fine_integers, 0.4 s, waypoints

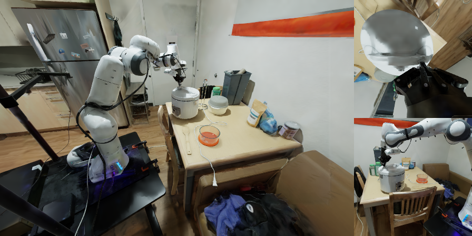R 696 338 285, 27 6 -96, -20 98 0, 0. Camera 65 -611 675, 44 70 -56, 85 -53 0
69612,33840,28474,-2919,28489,440,14

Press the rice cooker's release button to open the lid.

68874,33343,27895,-3088,28616,329,39
